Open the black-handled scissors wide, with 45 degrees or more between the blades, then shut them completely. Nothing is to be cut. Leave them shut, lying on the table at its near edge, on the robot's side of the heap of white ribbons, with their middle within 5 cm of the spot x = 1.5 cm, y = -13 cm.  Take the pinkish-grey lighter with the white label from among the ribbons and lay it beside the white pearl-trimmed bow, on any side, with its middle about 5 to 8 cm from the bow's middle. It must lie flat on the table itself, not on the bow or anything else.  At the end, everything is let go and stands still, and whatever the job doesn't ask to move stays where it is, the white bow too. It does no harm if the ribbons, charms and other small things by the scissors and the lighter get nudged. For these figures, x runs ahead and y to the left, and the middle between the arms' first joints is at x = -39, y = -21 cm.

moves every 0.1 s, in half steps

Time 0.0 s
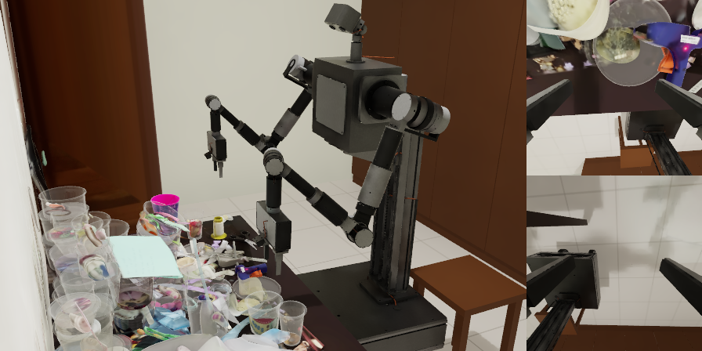C520 R453698792502600500466501594082e509683822 L509694588498600502463498593082e574678604

L492500504500504502500e500500498
R502502504 L470500512496514508500e500498490
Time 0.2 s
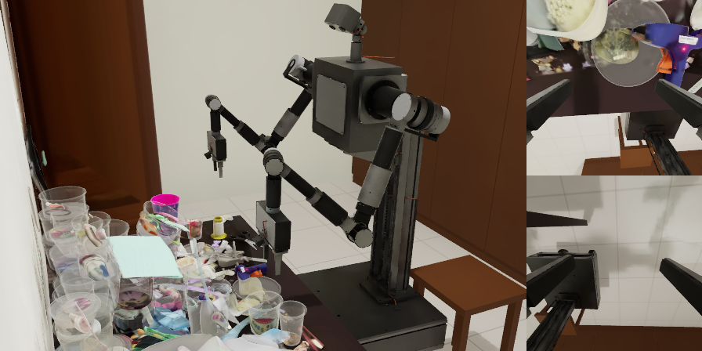C520 R453698792502600500466501594082e509683822 L507694589497600502465497594082e574678604

R502502504 L440498529494526516500e498494484
L417498549494538520500e496490478
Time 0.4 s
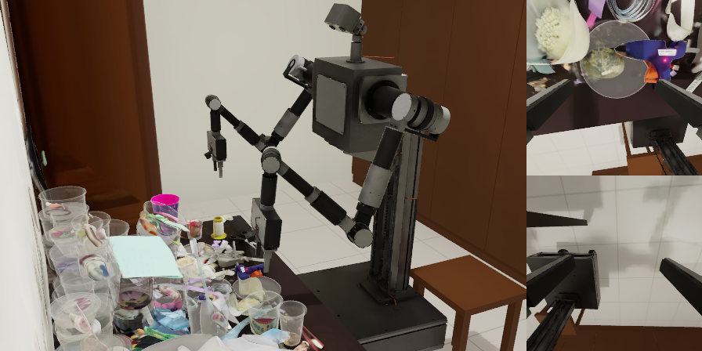C520 R453698792502600500466501594082e509683822 L501694591491600501472497596082e574677603

L403498573494548526500e494488474
L401500599494556528500e496486470
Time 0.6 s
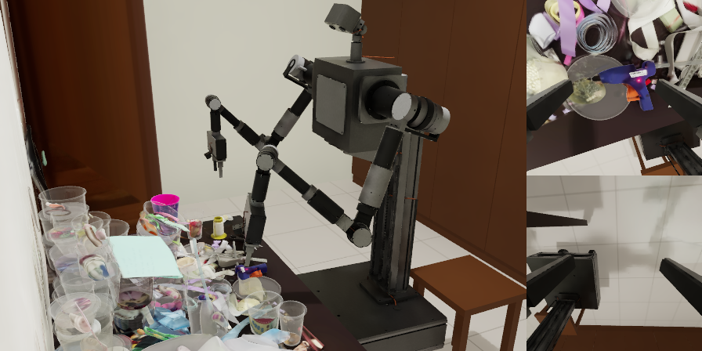C520 R453698792502600500466501594082e509683822 L486693603478598502496497600082e572675600

L409506625496562528500e494484468
L426510647500564526500e494484468
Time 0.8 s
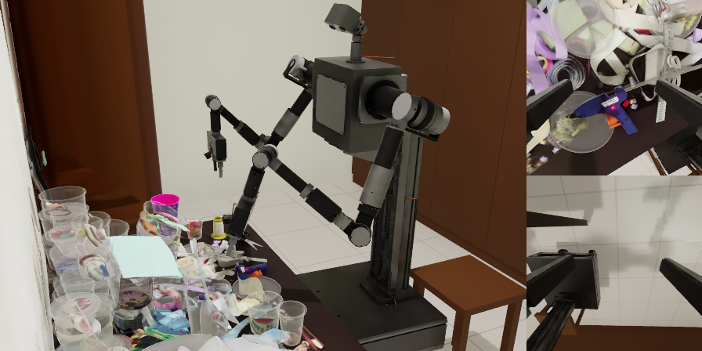C520 R453698792502600500466501594082e509683822 L476693618468594509521498598082e571674596

L450516661502562524500e492482468
L474524666504560522500e496484470
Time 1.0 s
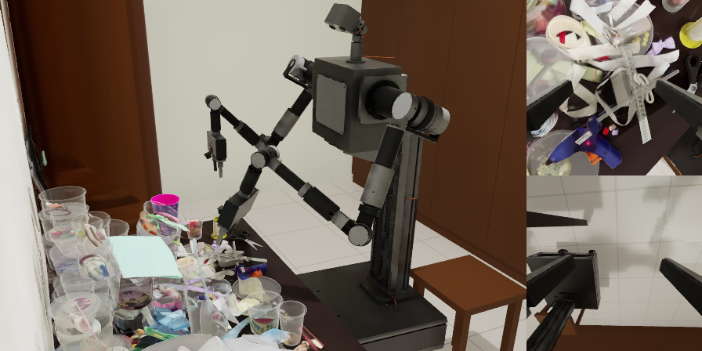C520 R453698792502600500466501594082e509683822 L470694637462590519543499590082e570672593

L500532662508556518500e496484472
L520532650510550514500e498484474
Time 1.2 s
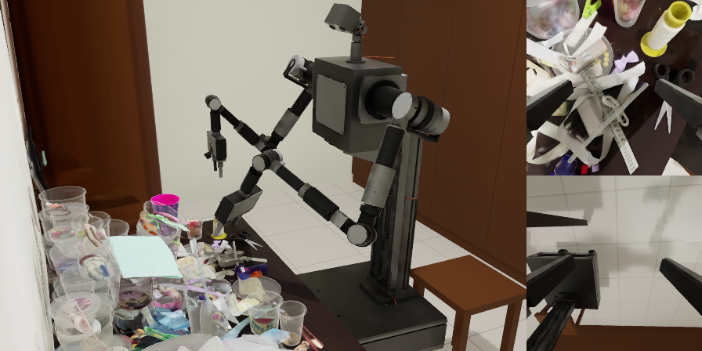C520 R453698792502600500466501594082e509683822 L469696651460587529557499582082e570670591

L533534628508544510500e496486478
L539530602506534508500e498488482
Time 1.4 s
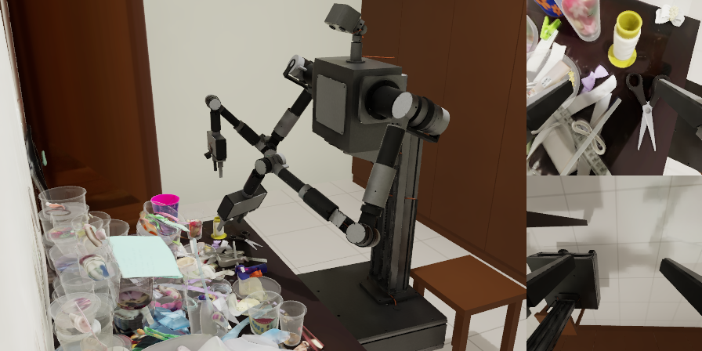C520 R453698792502600500466501594082e509683822 L473700669462583540572499569082e569669589

L537524574506524504500e500492486
L524518540504516502500e502496492
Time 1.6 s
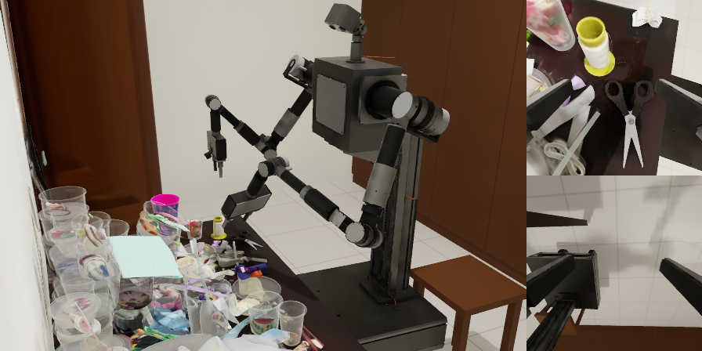C520 R453698792502600500466501594082e509683822 L476702675464582545577498564082e569668588

L510510510e504500496
L506506498
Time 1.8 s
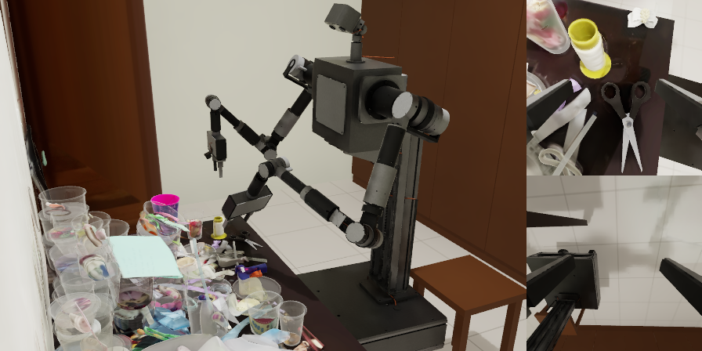C520 R453698792502600500466501594082e509683822 L477702677465581546578499562082e569668587

L504504498
L504504498
L504504498
L504504496
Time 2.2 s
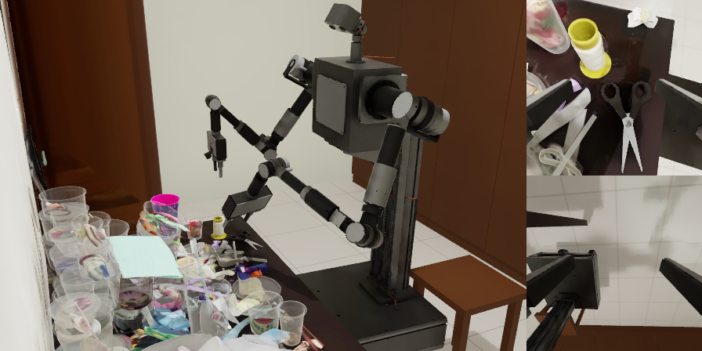C520 R453698792502600500466501594082e509683822 L477702677465581546579499562082e569668587

L504504498
hold
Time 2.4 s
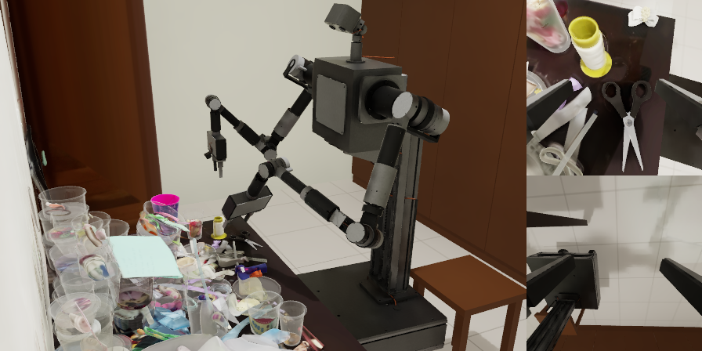C520 R453698792502600500466501594082e509683822 L477702676465581546579499562082e569668587

hold
hold
L502508502500498500486
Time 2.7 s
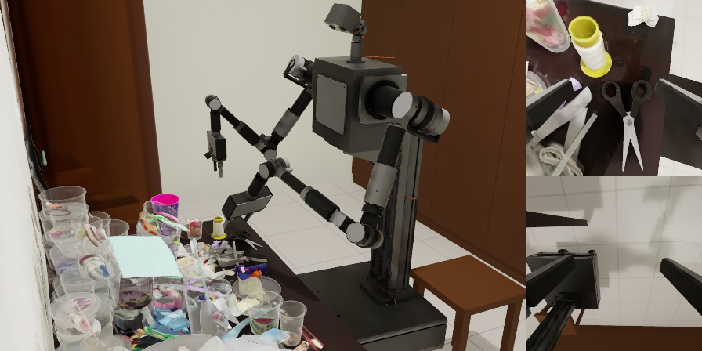C520 R453698792502600500466501594082e509683822 L477703676464581546578499562077e569668587

L504514506500498500486
L506516508500500500495e516532536
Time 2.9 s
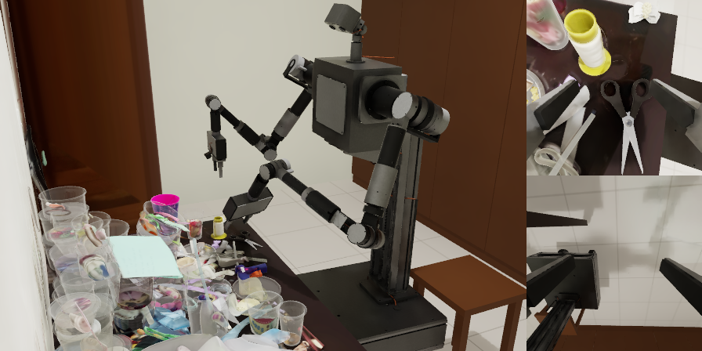C520 R453698792502600500466501594082e509683822 L477704677464581546578500562070e571670589

L504514508e520536544
L504512510500500498483
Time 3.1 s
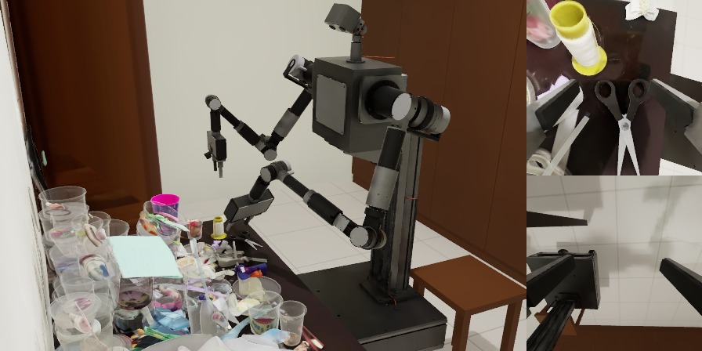C520 R453698792502600500466501594082e509683822 L478706678465582546578499562063e573673593

L504512508500500498484
L502510506500500500495e514520528
